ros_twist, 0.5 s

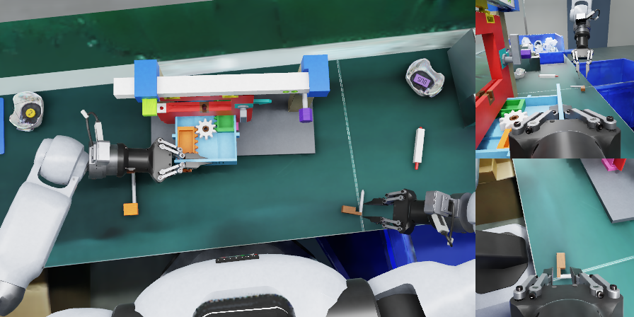R 179 -297 48, 15 60 -79, 97 -25 -1, 27. L 314 38 125, -8 -96 -26, -100 8 0, 6. Camera 120 -3 1273, 17 -2 -99, -11 -99 0

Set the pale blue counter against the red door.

right_twist: {linear: {x: 0.000, y: 0.000, z: 0.000}, angular: {x: 0.00, y: 0.00, z: 0.00}}
right_gripper: {position: 0.027}
left_twist: {linear: {x: 0.021, y: -0.001, z: -0.001}, angular: {x: 0.00, y: 0.00, z: 0.00}}
left_gripper: {position: 0.000}
